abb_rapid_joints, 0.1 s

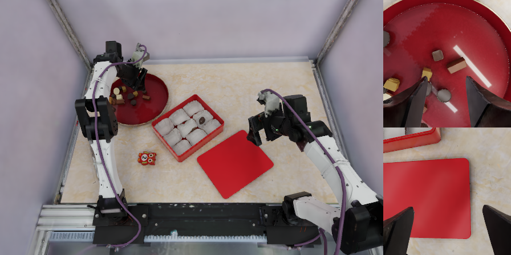R joints 13 62 51 -37 -19 -10, 265 -197 167, 53 46 -71, 54 -83 -14, 88. L joints 3 136 127 -55 27 39, 546 281 96, 41 -44 -80, -68 -73 5, 50. Camera -158 16 959, 49 3 -87, 1 -100 -3
T_ROB_R: MoveAbsJ [12.6,61.9,50.9,-36.8,-18.9,-9.8], vmax, fine, tool0;
T_ROB_R: g_MoveTo 88.1;
T_ROB_L: MoveAbsJ [2.9,135.7,126.7,-54.5,27.3,39.1], vmax, fine, tool0;
T_ROB_L: g_MoveTo 49.9;

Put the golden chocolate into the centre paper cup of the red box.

T_ROB_R: g_MoveTo 89.0;
T_ROB_L: MoveAbsJ [6.0,143.5,139.3,-64.1,30.4,47.8], vmax, fine, tool0;
